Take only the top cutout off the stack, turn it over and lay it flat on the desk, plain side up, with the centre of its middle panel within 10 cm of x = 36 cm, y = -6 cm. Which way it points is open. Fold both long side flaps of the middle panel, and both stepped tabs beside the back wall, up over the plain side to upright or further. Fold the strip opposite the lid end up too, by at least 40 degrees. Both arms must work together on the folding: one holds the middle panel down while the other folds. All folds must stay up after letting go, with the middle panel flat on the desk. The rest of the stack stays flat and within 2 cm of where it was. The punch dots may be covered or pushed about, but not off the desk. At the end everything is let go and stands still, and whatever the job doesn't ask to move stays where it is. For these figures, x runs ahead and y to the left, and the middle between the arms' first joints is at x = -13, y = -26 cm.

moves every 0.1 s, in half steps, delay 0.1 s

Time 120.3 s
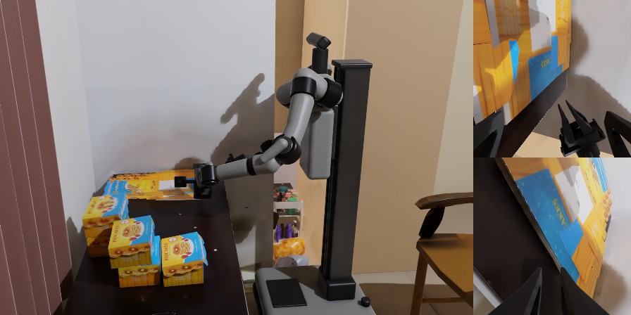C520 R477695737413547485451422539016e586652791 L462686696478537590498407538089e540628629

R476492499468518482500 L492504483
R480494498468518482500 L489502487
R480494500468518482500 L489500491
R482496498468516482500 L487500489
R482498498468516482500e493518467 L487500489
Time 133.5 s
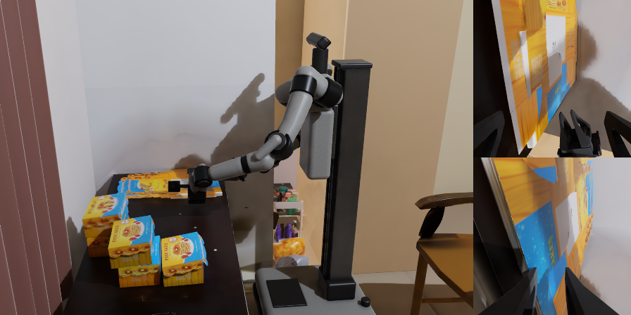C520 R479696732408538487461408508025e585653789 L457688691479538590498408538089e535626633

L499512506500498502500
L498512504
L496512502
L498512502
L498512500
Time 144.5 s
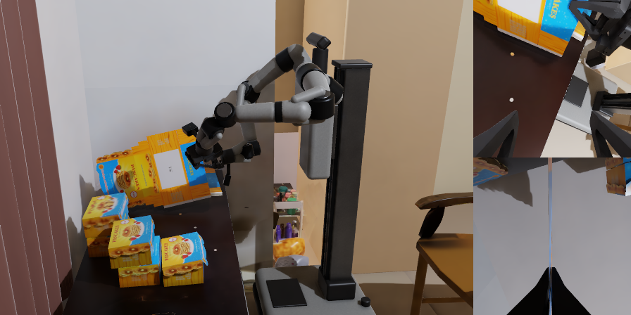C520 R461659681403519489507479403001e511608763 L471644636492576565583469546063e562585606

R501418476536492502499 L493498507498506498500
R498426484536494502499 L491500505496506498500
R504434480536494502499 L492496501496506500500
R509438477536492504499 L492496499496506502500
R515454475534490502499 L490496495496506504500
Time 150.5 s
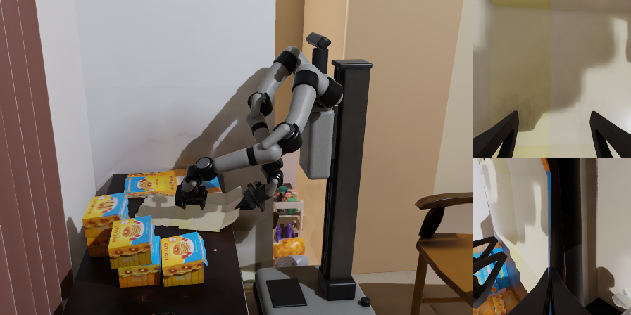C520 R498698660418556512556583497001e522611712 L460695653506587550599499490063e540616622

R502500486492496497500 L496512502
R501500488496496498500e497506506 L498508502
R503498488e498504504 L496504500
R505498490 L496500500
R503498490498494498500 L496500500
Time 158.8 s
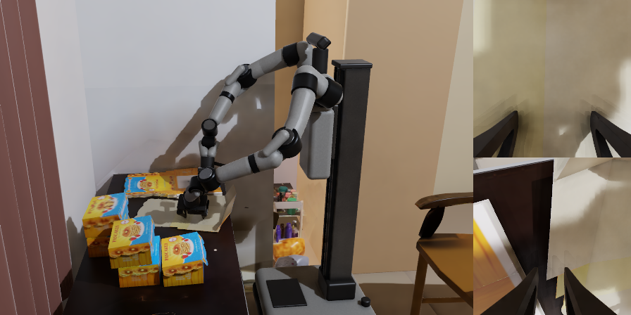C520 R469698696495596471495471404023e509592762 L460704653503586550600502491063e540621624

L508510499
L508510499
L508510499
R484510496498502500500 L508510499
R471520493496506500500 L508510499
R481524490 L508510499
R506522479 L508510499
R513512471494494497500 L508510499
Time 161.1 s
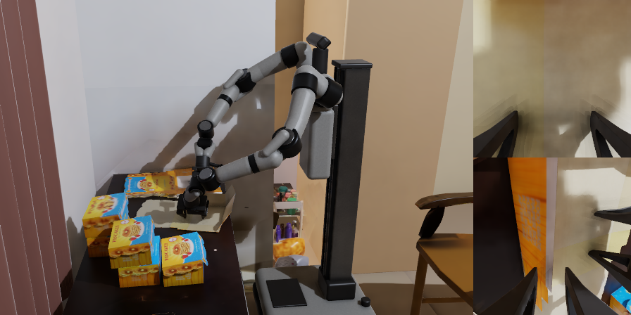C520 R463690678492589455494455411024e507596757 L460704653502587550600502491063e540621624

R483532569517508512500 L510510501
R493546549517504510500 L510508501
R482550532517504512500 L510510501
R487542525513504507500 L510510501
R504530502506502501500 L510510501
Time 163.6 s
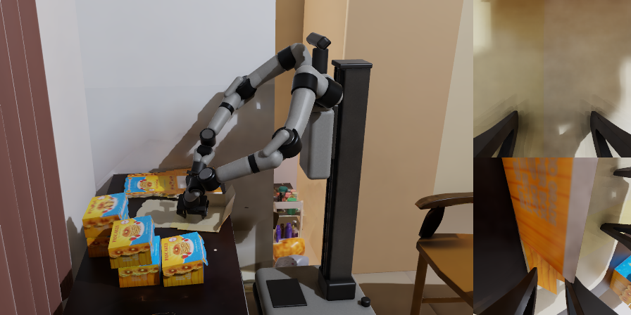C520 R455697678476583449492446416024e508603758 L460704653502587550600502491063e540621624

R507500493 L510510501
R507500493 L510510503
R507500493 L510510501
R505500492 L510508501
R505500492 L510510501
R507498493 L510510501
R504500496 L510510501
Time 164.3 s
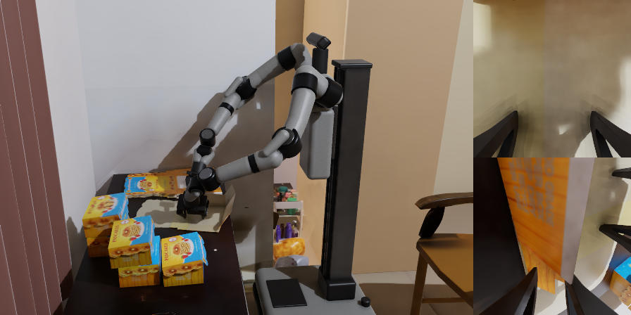C520 R455697677476583449492446416024e508603757 L460704653502587550600502491063e541621624

R504500496 L510508503
L510510501
L510510501
L510510501
L510510503
L510510501
L510510501
R500488504506500499500 L507484487500492496500
R499478512512498499500 L505458470501482494500
R490472521516500500500 L503440454501478494500
R489466531522504502500 L494442447501472494491
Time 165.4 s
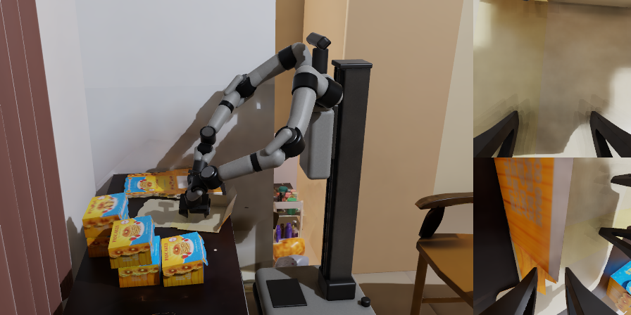C520 R457694676480586453494451413024e508600757 L462701650502586551600498499063e543619621

R501462524526504503500 L489450451501466494491
R505462513528504505500 L493466457503464492488
R499464508527506507500 L497474457503466492492
R497476494526506505500 L495474455503464492488
R498484480524504505500 L491472455503464492493
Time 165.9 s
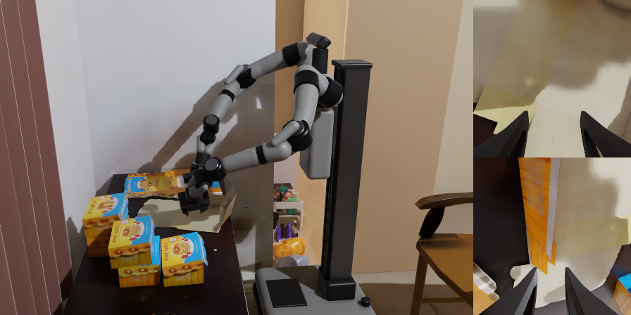C520 R461686677479594473494472404024e507591755 L461693639492585552596492528043e547612615

R498492466524504505508 L490476459503464492489
R492496465526504505508 L488474461503464494493
R492502465526506505511 L489480469503464494493
R494504461524504503507 L491488475503462494500
R497520470516504502506 L494492483505464494500
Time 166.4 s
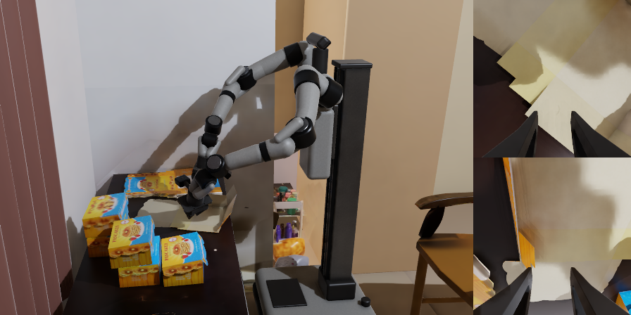C520 R463686668477597496494494400035e508591741 L460691630482585549581484557028e550609613

R496530477510504501500 L493494487505464494500
R494548495506504501500 L499502490505464492500
R491558505 L499504494505464490500
R491538507 L498498496503478494500
R493536507e502530500 L496498498502482496500
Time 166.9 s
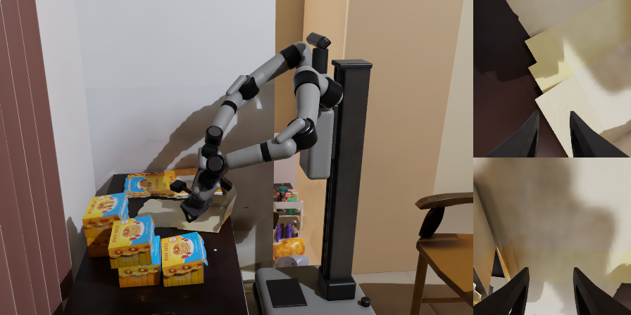C520 R463695663478597503493501400039e510598731 L460693626473586544558479578027e551610612

R489536505e504530496 L496498502504480496500
R495542512 L496500502504480496500
R493528513 L497498506504488498500
R491518509 L495500506504480496500
R489516507 L496506504505468492500
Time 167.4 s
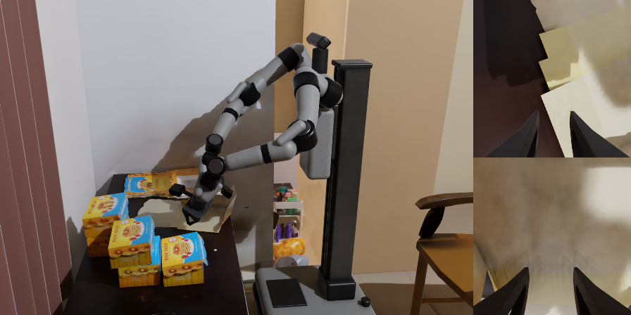C520 R464702663478597503493501400039e511604729 L460694625468586540544476586027e551612613

R489516509 L498508504507466493500
R491514509 L499510506507472495500
R491510509 L500506504505480494500
R489508509 L497502506505480494500
R489508509 L493500505504478496500
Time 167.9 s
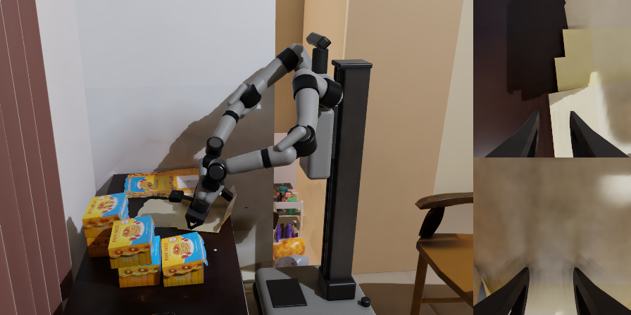C520 R464704663478597503494501400039e511606728 L459698625464587533520472594027e551616614

R489508511 L498504502504476496500
R489508511 L502504504504486496500
R491510511 L499498506
R491510511 L495492506
R491510511 L496490504
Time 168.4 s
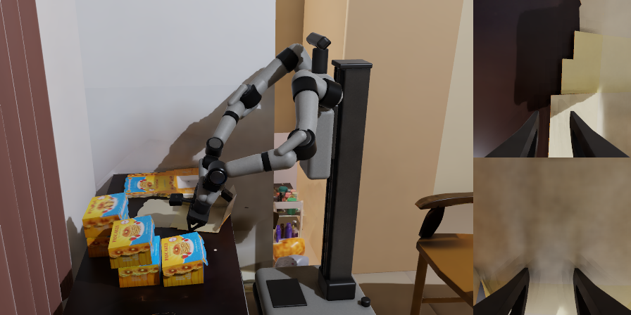C520 R464705663477597503494501400039e512606727 L459700625462587530508471595027e551619615

R491508511 L496490502
R491508511 L496490504
R491510513 L498492504
R491508513 L496492502
R491508513 L498496498
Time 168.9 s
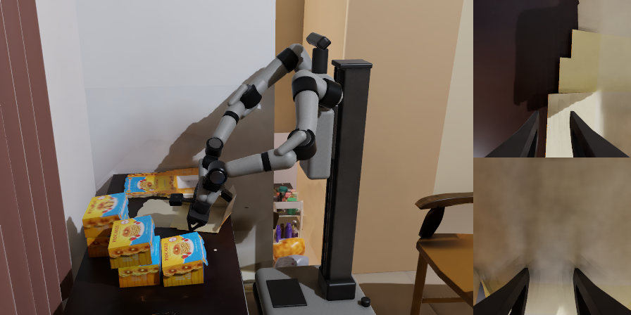C520 R464705663477597503494501400039e512606727 L460699625462587531508470595027e551619615

R491508513 L498496500
R491508513
R491508513
R491508511 L498512498
R491508511 L498522496502498500500
R491508513 L498526502
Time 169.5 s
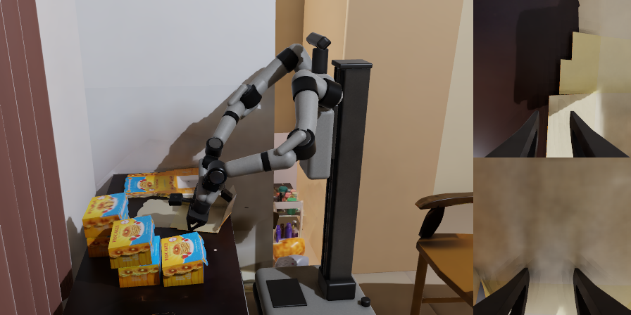C520 R464705662477597503494501400039e512606727 L459700625462587531507470595027e551620615

R491508513 L497524508
R491508513 L498518518504502502500
R491508513 L502514522508502501500
R491510513 L502502522518502500500
R491508513 L502494522526500499500
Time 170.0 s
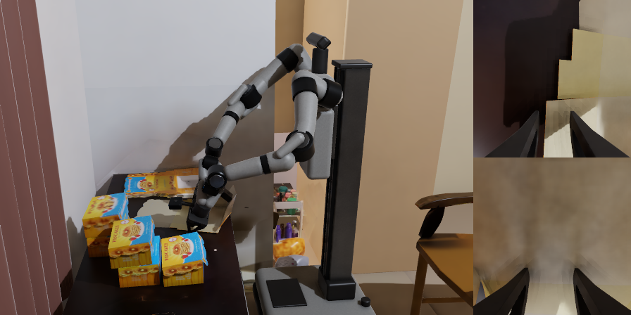C520 R463705662477597503494501400039e512606727 L459703627462586535507465593027e550621616

R491508513 L500486518530498497500
R493508513 L499482524534500498500
R491508513 L500478536536502498500
R491508513 L501476542536502498500
R493508511 L500466552520500500500
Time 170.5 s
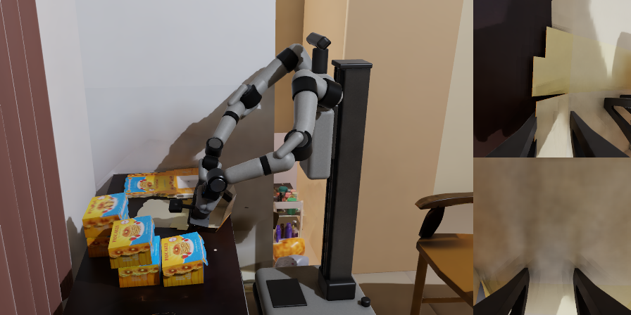C520 R463705662477597503494501400039e512606727 L460699633464574557506441580027e549621617

R491508513 L502458559
R490510515 L505472563500502500495
R493508513 L508494555500502500495
R493508513 L502494500484500498500
R491508513 L491478455470498501500
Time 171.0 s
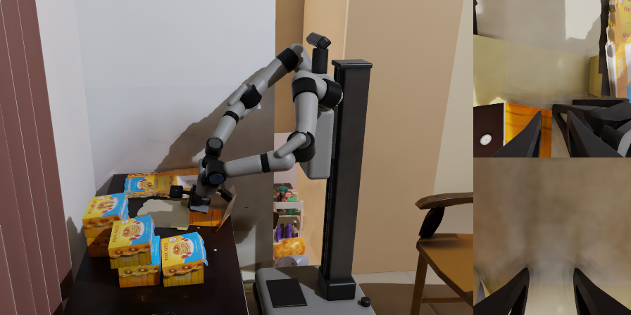C520 R463705662477597503494501400039e512606727 L459692646463571561507437577022e551621616

R491508511 L477490433465498506500
R491508513 L471514436469498511500
R493508513 L478532447475496507500
R493508513 L482552466479498506505
R491508513 L477562475475498507505
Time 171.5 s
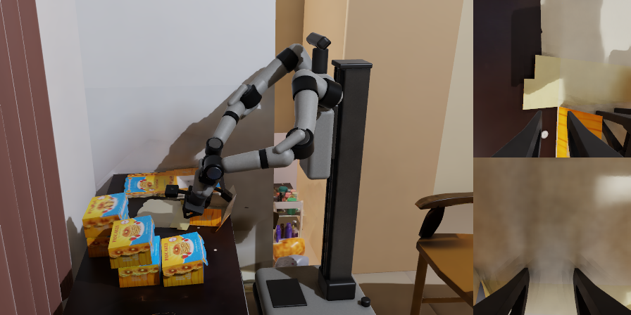C520 R463705662477597503494501400039e512606727 L454693631458582540507459591023e550619616

R491508511 L483554486481500506500
R491508513 L492534503492500503500
R493508513 L499526508
R493508513 L500520516502502502500
R491508513 L504518521506502501500
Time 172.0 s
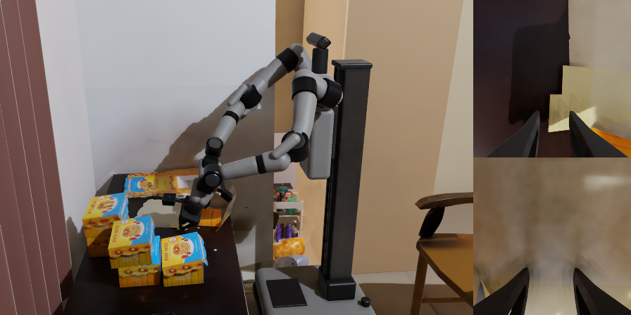C520 R463705662477597503494501400039e512606727 L451701629455583532507468594026e547623619

R493508511 L506508523516500498500
R493508511 L503496525524500499500
R491508513 L503488525530500497500
R491508513 L503484526534502498500
R491508513 L506482539536502498500
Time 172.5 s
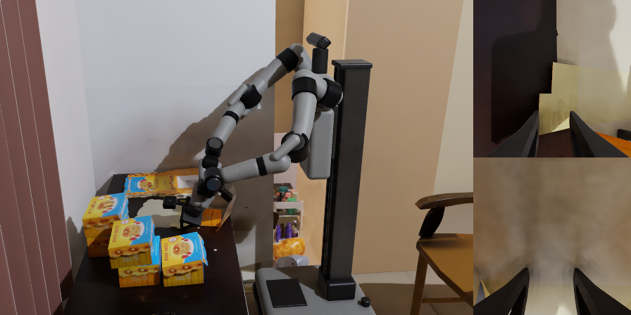C520 R463705662477597503494501400039e512606727 L452701632456577545506452588027e547623619

R493508513 L503478543536502498500
R493508513 L500482534522500498500
R491510513 L501488526506500499500
R491508513 L501490524
R493508513 L502494516
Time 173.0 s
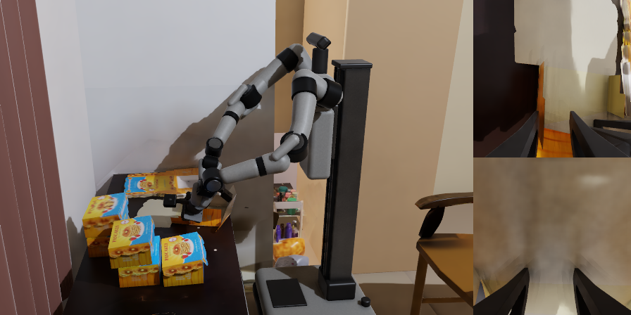C520 R463705662477597503494501400039e512606727 L452696641457567560506436576027e546624620

R493508513 L507506507498500498495
R491508513 L509506507498500498495
R491508513 L507506511
R491508513 L507506511
R493508513 L507506511
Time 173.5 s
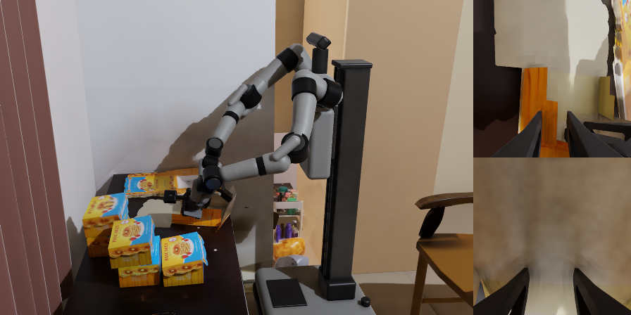C520 R463705662477597503494501400039e512606727 L452695644457567560507436576022e547624620

R493508513 L507506513
R491508513 L505506507
R491508511 L506506503
R491508513 L504506500
R493508513 L506506501
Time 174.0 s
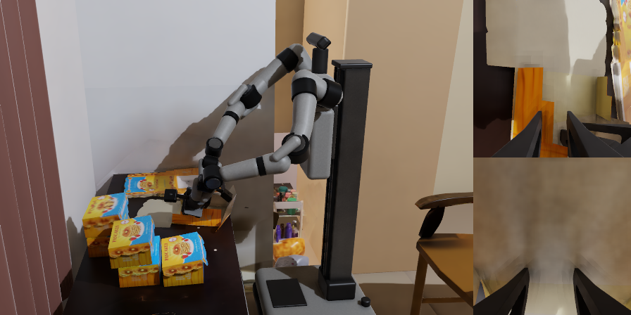C520 R463705662477597503494501400039e512606727 L452694646457567560507436576022e547625620

R493508513 L506506501
R491508513 L506508501
R491508513 L504506500
R491508513 L502504500
R493508513 L502504500
R493508513 L502504500
R491508513 L502504500
R491508513 L502504500
R493508513
R493508513
R499478512 L497486490490500501500
R507446511 L494470477480500502500
R500424514502504504500 L506452462484500502500
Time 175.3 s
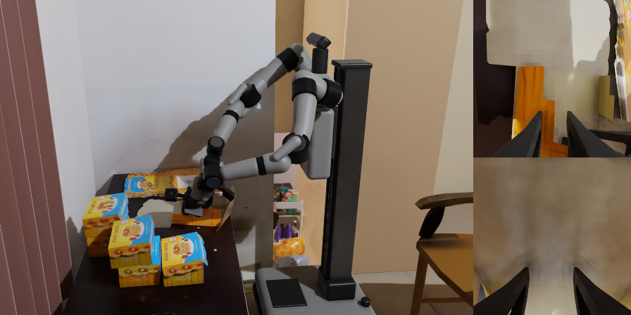C520 R467702660479598501496500400039e511604729 L452694645457570557506440579022e548624619

R487422527503508506500 L517442458494500501500
R488430539504508504500 L525440450
R490434541502506504500 L526436446
R488438559502508504500 L530438447
R486442573504508504500 L532440449
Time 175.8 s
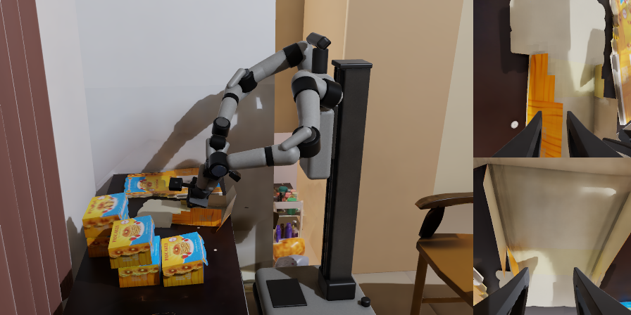C520 R472683662478598500496499400039e508592738 L459682636457573553507444582022e555616611

R477468560504508504500e497474548 L518462468
R472490535502508504500e497496526 L501480488
R480502518502508502500 L495490506
R487502513502506502500 L495490506
R485500510500506502500 L495490506
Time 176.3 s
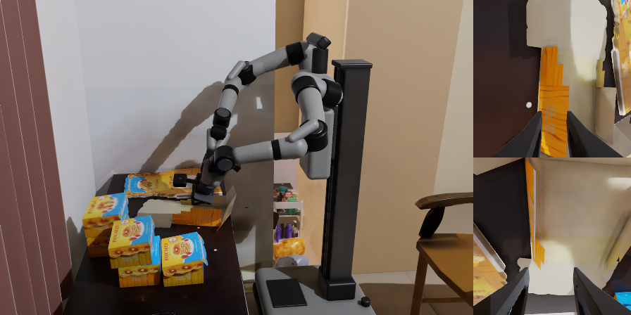C520 R471678670478597502495501400039e507586746 L462677629457574551505446584022e559610608

R485500510500506502500 L495490506
R489500509 L496492504
R491500507 L496492502
R494500503 L496494500
L498496500
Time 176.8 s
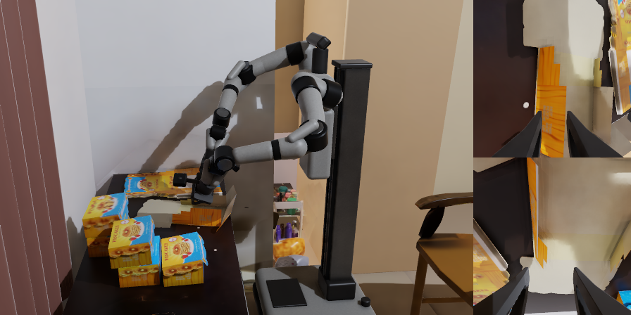C520 R470678670477597502493501400039e507586746 L462676630457574552506444583022e559610608

hold
hold
hold
hold
hold
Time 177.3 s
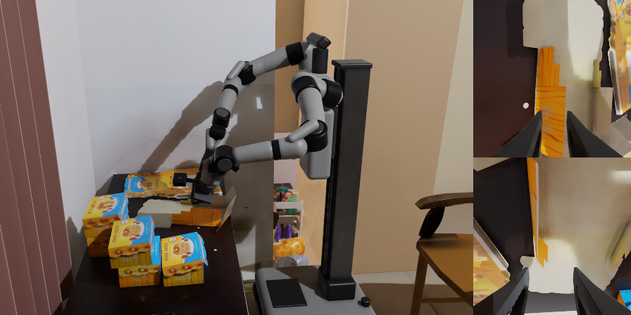C520 R470678671477597502493501400039e507586746 L462676630457573553506444583022e559610608

hold
hold
hold
hold
hold
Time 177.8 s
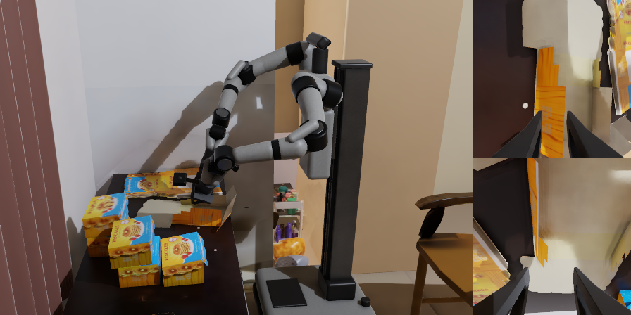C520 R470678671477597502493501400039e507586746 L462676630457573553506444583022e559610608

hold
hold
hold
